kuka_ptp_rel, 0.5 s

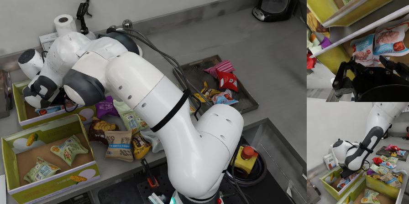R joints 34 60 -10 -80 -9 139 61, 653 288 69, 10 -20 -98, 43 89 -14, 88. Camera -301 267 1103, 59 -25 -76, -40 -92 -1

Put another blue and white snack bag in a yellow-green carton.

PTP_REL {A1 -0.53, A2 -0.06, A3 0.66, A4 0.01, A5 -0.85, A6 -0.06, A7 0.47}
